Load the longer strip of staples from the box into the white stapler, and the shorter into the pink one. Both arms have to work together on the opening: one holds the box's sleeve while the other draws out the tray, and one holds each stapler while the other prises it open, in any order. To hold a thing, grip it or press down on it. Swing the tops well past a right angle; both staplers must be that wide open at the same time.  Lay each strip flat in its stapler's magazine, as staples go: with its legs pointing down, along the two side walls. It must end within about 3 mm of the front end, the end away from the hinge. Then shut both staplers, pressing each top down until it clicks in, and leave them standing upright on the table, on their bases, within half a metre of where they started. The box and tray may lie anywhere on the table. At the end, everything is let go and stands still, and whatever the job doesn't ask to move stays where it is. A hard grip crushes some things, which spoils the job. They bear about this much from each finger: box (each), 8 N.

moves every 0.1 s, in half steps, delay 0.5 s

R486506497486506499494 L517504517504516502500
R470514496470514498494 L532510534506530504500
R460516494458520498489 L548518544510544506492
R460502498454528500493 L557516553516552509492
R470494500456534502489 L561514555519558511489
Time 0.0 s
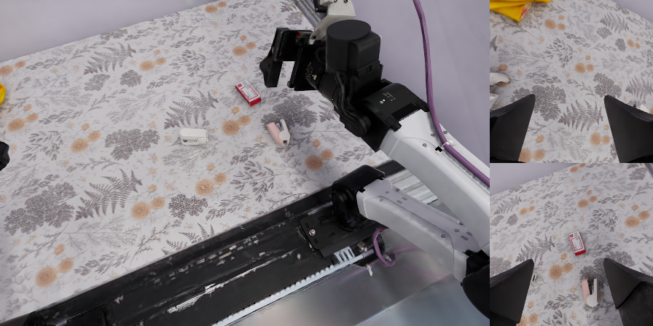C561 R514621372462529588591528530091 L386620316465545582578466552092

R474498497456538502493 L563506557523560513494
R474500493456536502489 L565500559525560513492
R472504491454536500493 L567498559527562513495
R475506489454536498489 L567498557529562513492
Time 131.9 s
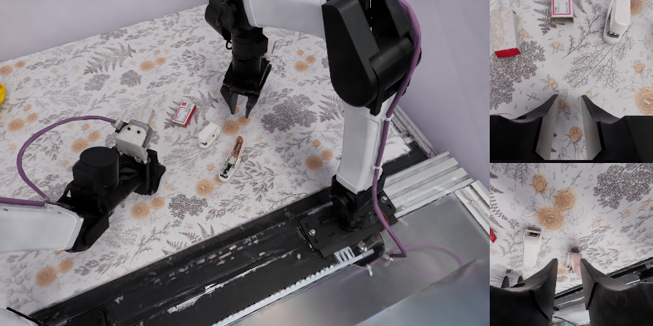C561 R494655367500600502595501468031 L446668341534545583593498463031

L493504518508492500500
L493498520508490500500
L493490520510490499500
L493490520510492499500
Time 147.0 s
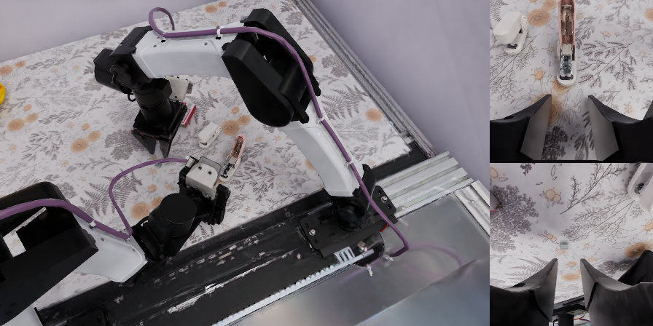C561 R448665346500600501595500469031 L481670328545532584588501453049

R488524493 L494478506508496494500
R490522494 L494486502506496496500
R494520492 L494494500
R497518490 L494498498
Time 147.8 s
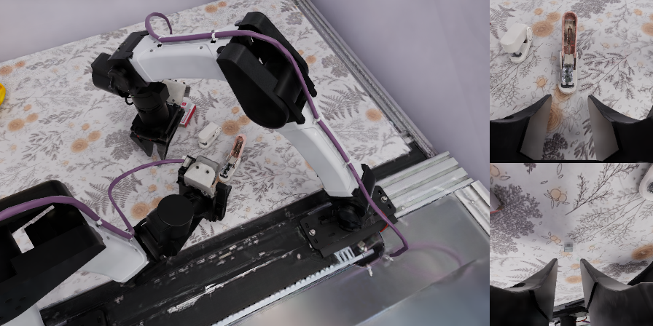C561 R446667346500600501595501468031 L481666330544525586589500455049

R500506498
hold
hold
hold
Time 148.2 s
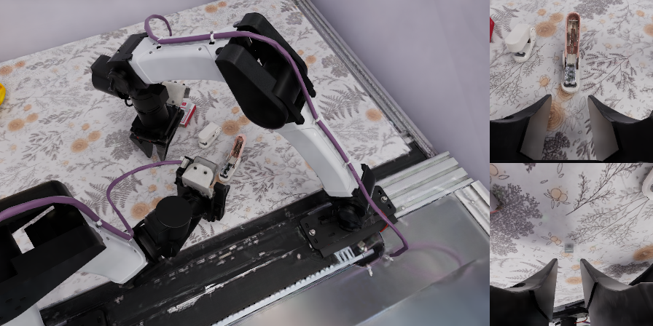C561 R446668345500600501595501468031 L481666330543525587590500455049

R500504498500498502500 L505506510498504500500
R500510498500496502500 L509512518498508500500
R498510498 L515514521498510500500
R496506498 L517516525500508500500
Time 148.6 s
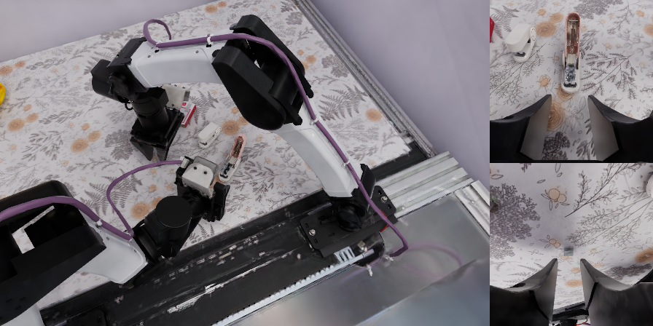C561 R446669345500600501595500468031 L481666330543525587590500455049

R494506500 L525508527502508498500
R496508498 L527500525502508496500
R496508498 L527496527504506494500
R498508498 L525498527504504494500
R498510498 L525502527502504496500
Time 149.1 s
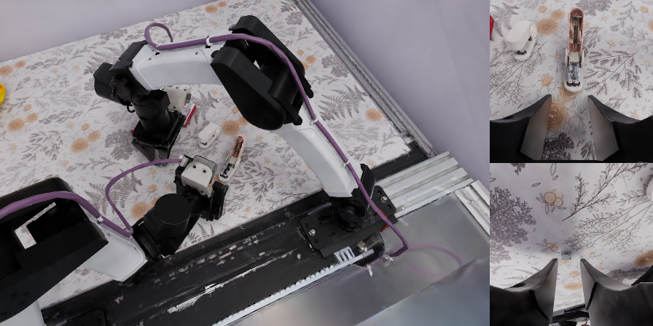C561 R446671345501600501595500468031 L480668331543527586589500455049

R500510498 L521500521502504496500
R498506498 L517498519
R500504498 L513500513
L513500513
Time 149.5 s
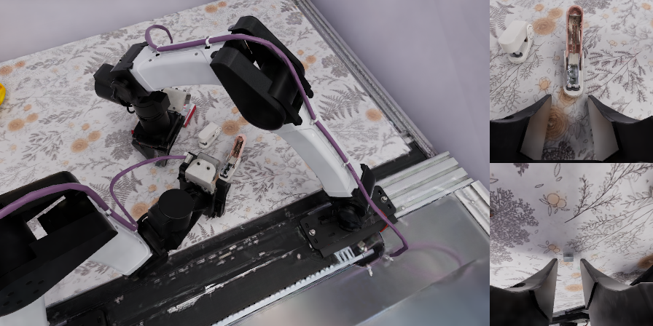C561 R446672345500600501595501468031 L481670333545527585588501453049

L513498513
L513498513
L511498511
L508498504
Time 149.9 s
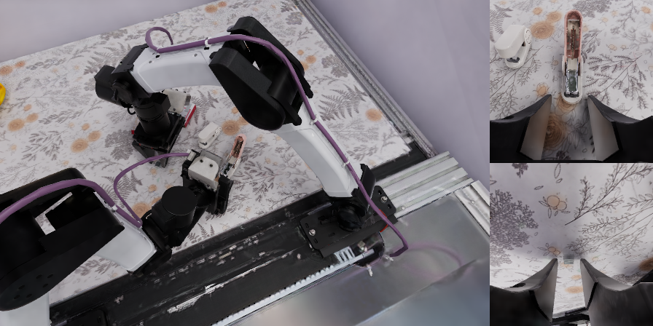C561 R446673345499600501595501468031 L482670334545526585588500453049

L504498502
hold
hold
hold
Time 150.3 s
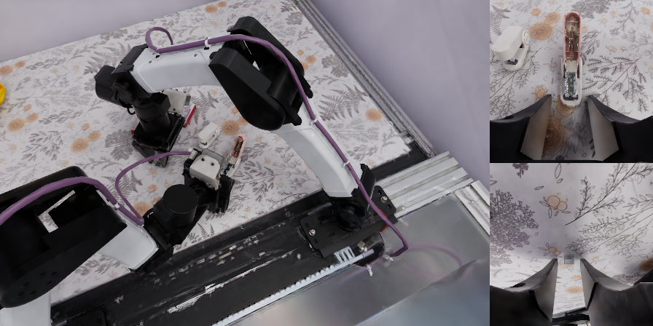C561 R446673345499600501595501468031 L484670336546526585588500452049

R500500500500500500476 L500498500500500500463
R500500500500500500476 L500498500500500500463
R500500500500500500483 L500498500500500500473
L500498500500500500486
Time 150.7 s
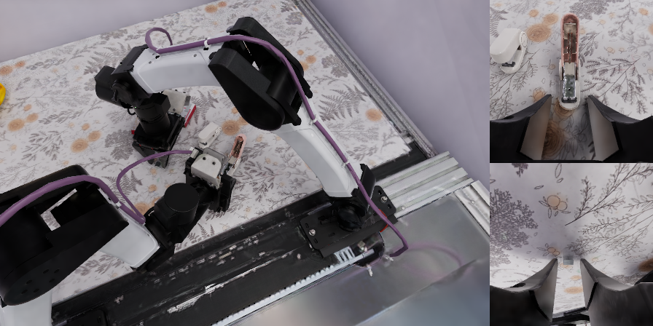C561 R446673345500600501595501469031 L484670336547526585588500452049

L500498500500500500486
L500498500500500500486
R500500500500500500504
hold
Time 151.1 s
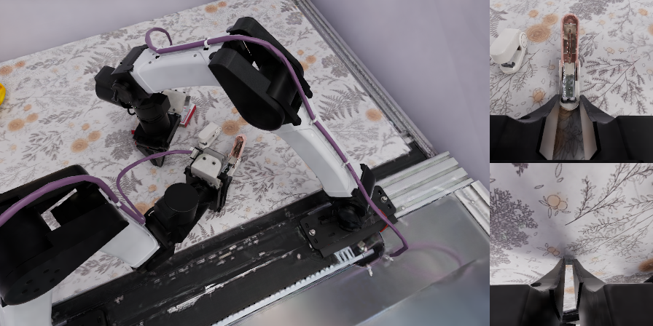C561 R446673345499600501595501469012 L484670336547526584587500452027

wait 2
R500492500
R500482500
R502470500
R506460502
R518438509502502500500
R525418517502504502500
R543394526504508504500
R556372533506510508500
R572370538505514510500
R591390531504514506500
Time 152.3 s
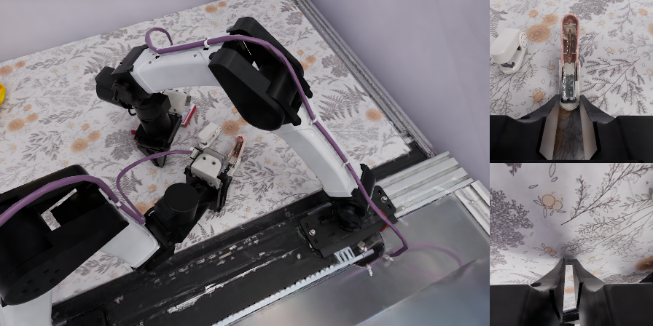C561 R447673344501600500595499469012 L484670336547526584587500452027

R599416519502514502500
R576444510500508500500
R576460500500510500500
R580470494502510502500
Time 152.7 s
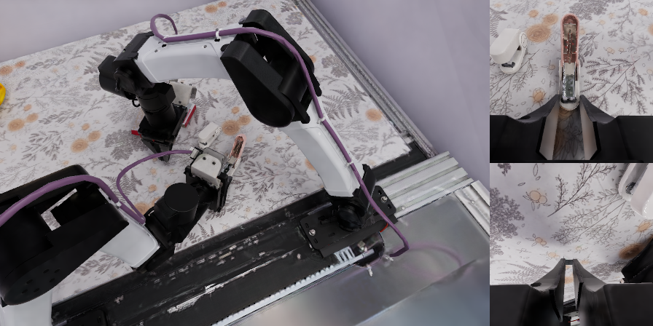C561 R452664346502600500595498468012 L484670336547526585587500452027

R597476487502514502500
R566470497506512506500
R552482499507512510500
R546504494507510510500
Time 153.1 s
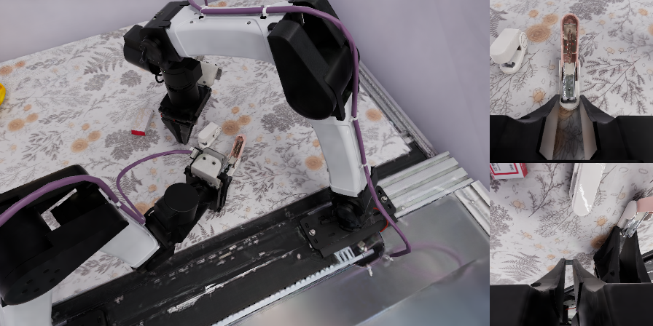C561 R464655349501600500592499462012 L484670336547526585587500452027

R553520487506512506500
R542522492506512508500
R522516501509512512500
R512516505509510512500
